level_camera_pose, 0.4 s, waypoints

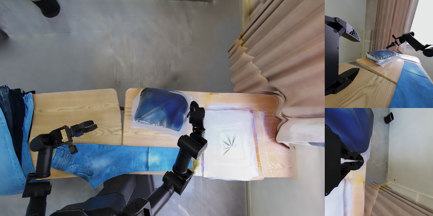R 195 1061 152, -1 62 79, 100 0 2, 0. L -405 1058 28, 90 21 38, -14 97 -21, 90. Camera 1196, 0 99 12, 100 0 0
R549765288499562579600500502000 L399764257590521538486597479090

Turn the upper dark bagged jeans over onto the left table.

R550768288499562579600500502000 L412769261593521530480598491090
